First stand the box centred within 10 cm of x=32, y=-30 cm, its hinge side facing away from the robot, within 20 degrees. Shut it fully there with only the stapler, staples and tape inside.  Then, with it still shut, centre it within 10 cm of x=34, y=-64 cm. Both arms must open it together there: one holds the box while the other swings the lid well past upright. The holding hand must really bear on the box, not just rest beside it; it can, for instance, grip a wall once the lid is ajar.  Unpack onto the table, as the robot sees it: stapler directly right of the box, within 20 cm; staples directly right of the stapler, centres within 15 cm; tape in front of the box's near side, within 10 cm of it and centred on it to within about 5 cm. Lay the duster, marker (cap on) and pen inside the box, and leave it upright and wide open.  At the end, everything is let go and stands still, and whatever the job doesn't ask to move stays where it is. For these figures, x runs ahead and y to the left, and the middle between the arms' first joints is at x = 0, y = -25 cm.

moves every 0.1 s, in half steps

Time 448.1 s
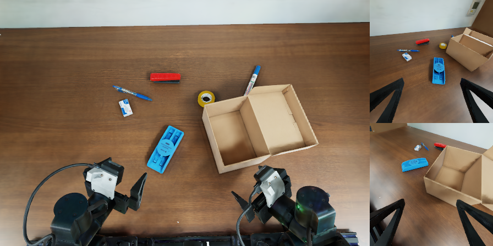C569 R541673275446555564576499565098 L466663281538542582592492461098

R498478499
R499458497498498499500
R501410510494502501500
R500364526497504505500
R511378577483520508490
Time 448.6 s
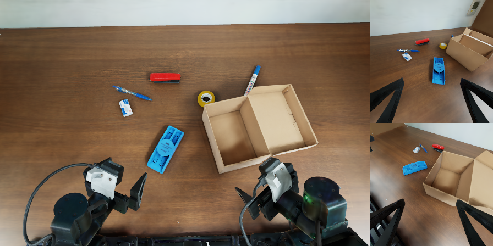C569 R542661278449560562578502562095 L466663281538542582592492461098

R519416618469532509490
R530462644458544507487
R538478651457552504491
R542482651462558500488
R546482653464562497492
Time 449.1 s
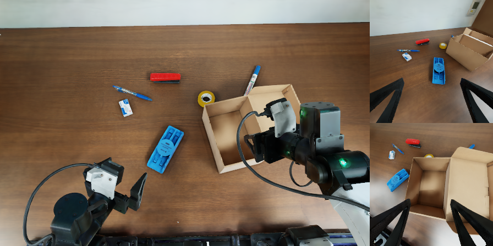C569 R548659305467581549593518533074 L466663281538542582592492461098

R546480656468564494488
R546480656469568493491
R546482656475570491487
R548482657479572489491
R548484657481572486488
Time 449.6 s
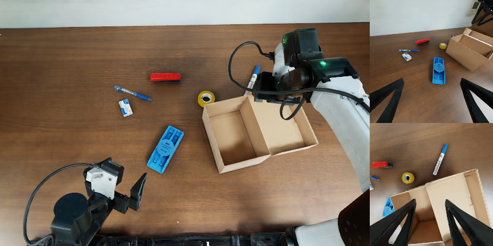C569 R555659335490594533598514490053 L466663281538542582592492461098

R548486662483572485491
R541512653486564484489
R537540645487556483493
R525578603489536488500
R518606573492520490500
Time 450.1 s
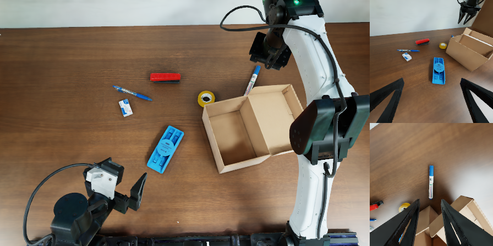C569 R559669361507598517591500460041 L466663281538542582592492461098

R509584531492508495500
R502550520497502498500
R501514517
R500498519507502500500
R501498517
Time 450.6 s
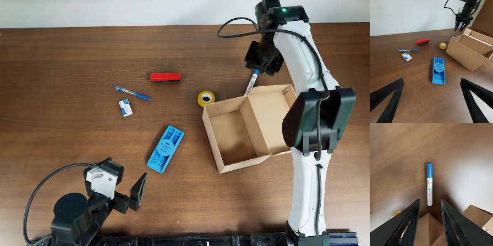C569 R559679362508599511591497459041 L466663281538542582592492461098

R502498515
R502496515
R500498514
R501498513
R504500509
R501502506
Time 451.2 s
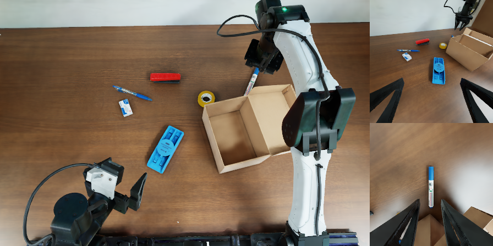C569 R559678363508599513591498458041 L466663281538542582592492461098

R503502502
hold
hold
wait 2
R502516504498498499509
R504532509498498499509
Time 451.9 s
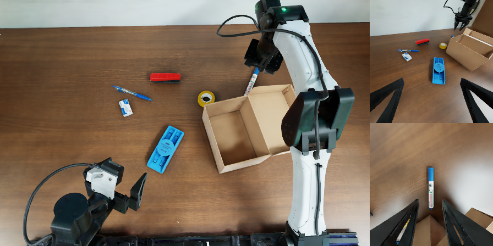C569 R559679364509599514591498458047 L466663281538542582592492461098

R506574506496498500513
R507604500491496499509
R507598481487496499500
R505584470484496499500
R500550481491498499500
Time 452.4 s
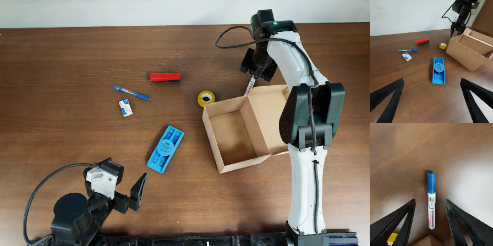C569 R560694366509599514590498457057 L466663281538542582592492461098

R499528494497498501500
R500520493
R500522486
R501522484493498500500
R501520484493498500500
R501520484493498500500
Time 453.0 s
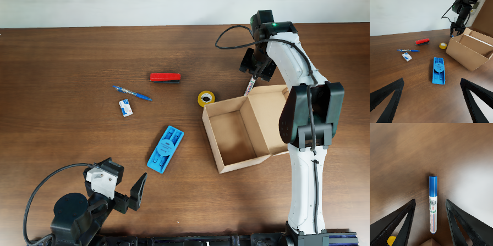C569 R560694368509598516590499457057 L466663281538542582592492461098

R501520484493498500500
R500518486494498499500
R499512490
R499506494
hold
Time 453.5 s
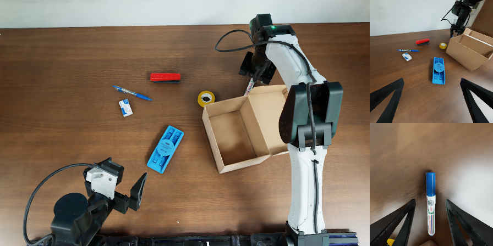C569 R560697366509599513590497457057 L466663281538542582592492461098

hold
hold
hold
R499502502500498500466
R499508502500498500466
R499506502502500501460
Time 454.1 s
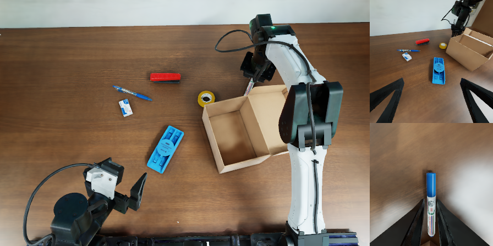C569 R560697366509599513591497458019 L466663281538542582592492461098

R498504499500500500475
R499504494497500501486
R499506494497500501486
R496470500502500501486
R494436506506500501490
R465398504511494502490
R435362506517488503490
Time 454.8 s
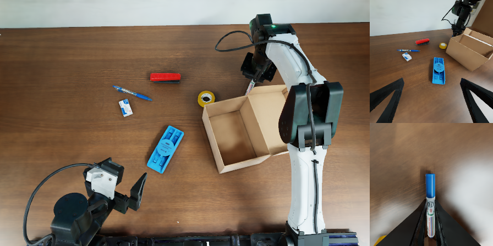C569 R560696364509599510591496458015 L466663281538542582592492461098

R402362514523482505490
R381368517529478506490
R409440521520484505490
R451508521508492503490
R486536515502500501490
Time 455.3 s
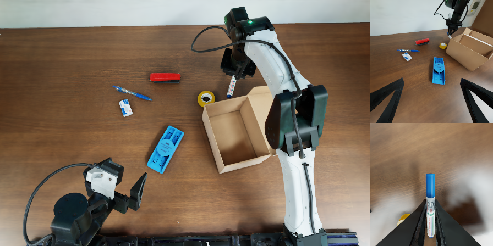C569 R542689364507599515595498470015 L466663281538542582592492461098

R502556508497502501490
R513542499497504501490
R522524499
R519508500
R511496505
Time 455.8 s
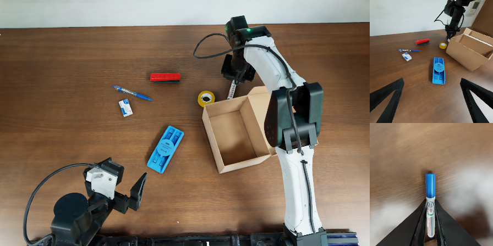C569 R544697364507599514595497469015 L466663281538542582592492461098

R503494502
R501492503
R499492502
R499492502
R499492502
R501492503
R499492502
R499492502
R499492502
R499492502
R499492502
R499494502
R499494502
R501494503
R501494503
R501494503
R501494503
R501494503
R499494502
R499494502
R499494502
R499494502
R499494502
R499484502500502500504
R501476503
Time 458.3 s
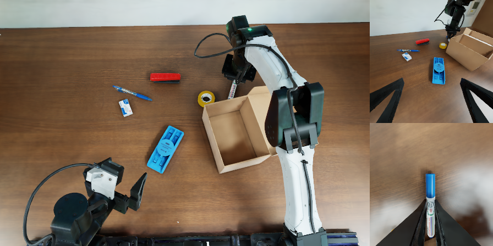C569 R545696364507599513595497469015 L466663281538542582592492461098

R497478508504502500522
R497488508504502500522
R499496502500502500512
R498498499
R499464502504500500500
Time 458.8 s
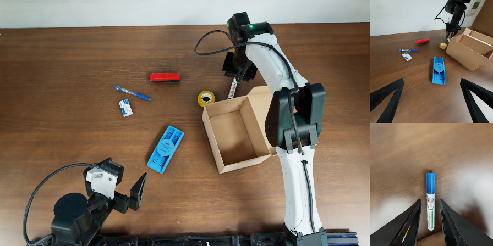C569 R545694365507599513595498469035 L466663281538542582592492461098

R499432497509500501500
R497370501517496503500
R493320503524490503500
R457332482517464503520
R420368457507442504520
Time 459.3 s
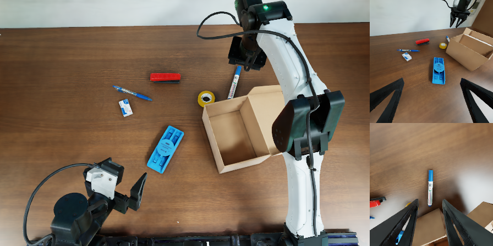C569 R545672363505598519596500472045 L466663281538542582592492461098

R391440429490422501531
R367494415481412500522
R370528417477414500529
R383544420475420499519
R430574447477450495510
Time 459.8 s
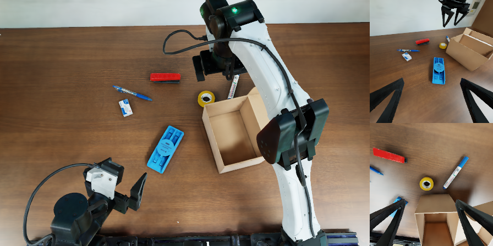C569 R522665347497599510597501525095 L466663281538542582592492461098

R468606473480476490500
R492604483481492488500
R501586487483498489500
R500560488488498493500
R498548492492498495500
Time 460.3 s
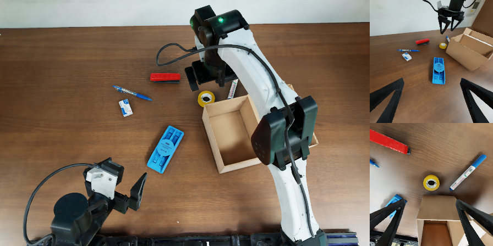C569 R519672345498600505595500531096 L466663281538542582592492461098

R499546490492498495500
R498544492492498495500
R498538492492498495500
R499528494493498496500
R500518496
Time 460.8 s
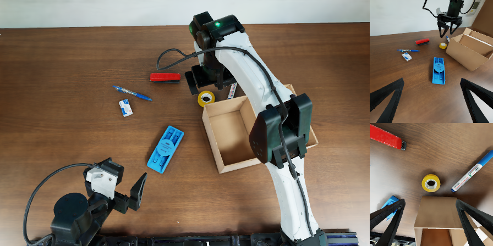C569 R519677344500600501595500531096 L466663281538542582592492461098

R501506498
R500500500
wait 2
R498506503503484499500
R496512507503468499500
R494544510499454497500
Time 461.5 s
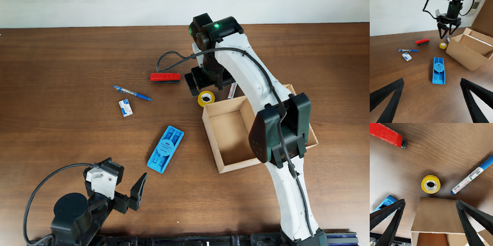C569 R519679345500600502592499539096 L466663281538542582592492461098

R490574513496444495500
R493592507494462494500
R494592501493480496500
R499556497497494498500
R498530499
